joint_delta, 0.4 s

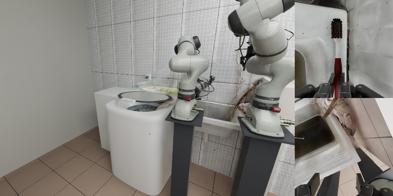R joints -30 -57 32 -156 28 102 14, 292 -174 393, -1 0 -100, -54 -84 1, 64. L joints 20 55 -30 -120 -35 207 -39, 632 183 25, 52 -7 -85, 85 -11 52, 12. Camera -951 78 513, 86 40 -31, 42 -91 -1

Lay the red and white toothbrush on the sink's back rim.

R500500500500500500500499 L489510513514513496489488
